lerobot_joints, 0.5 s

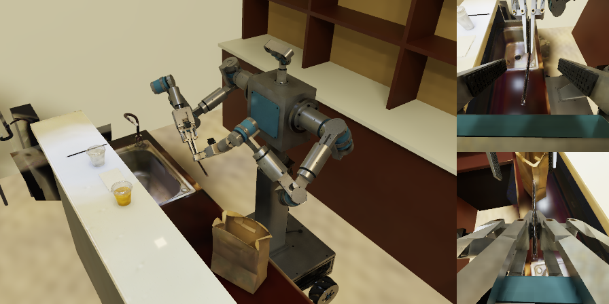R joints 158 -90 -92 -82 59 124 -32, 433 -45 330, 8 69 -72, 98 -17 -5, 5. L joints -149 -76 133 -102 -83 86 23, 430 28 356, -5 -74 -67, -100 7 0, 92. Torso joints 28. Base. Camera 1169 1315 1393, -46 -68 -56, -83 56 0
{"right_j1.pos": 157.8, "right_j2.pos": -89.9, "right_j3.pos": -91.9, "right_j4.pos": -82.3, "right_j5.pos": 59.3, "right_j6.pos": 123.9, "right_j7.pos": -32.0, "right_grip.pos": 5, "left_j1.pos": -149.3, "left_j2.pos": -76.1, "left_j3.pos": 132.6, "left_j4.pos": -101.6, "left_j5.pos": -82.8, "left_j6.pos": 86.0, "left_j7.pos": 23.0, "left_grip.pos": 99, "t1.pos": 27.9, "forward.pos": 0.0, "left.pos": 0.0, "turn_left.pos": 0.0}

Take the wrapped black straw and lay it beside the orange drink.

{"right_j1.pos": 159.3, "right_j2.pos": -89.5, "right_j3.pos": -89.0, "right_j4.pos": -81.7, "right_j5.pos": 63.3, "right_j6.pos": 125.4, "right_j7.pos": -36.5, "right_grip.pos": 3, "left_j1.pos": -149.3, "left_j2.pos": -76.1, "left_j3.pos": 132.6, "left_j4.pos": -101.6, "left_j5.pos": -82.8, "left_j6.pos": 86.0, "left_j7.pos": 23.0, "left_grip.pos": 99, "t1.pos": 27.9, "forward.pos": 0.0, "left.pos": 0.0, "turn_left.pos": 0.0}
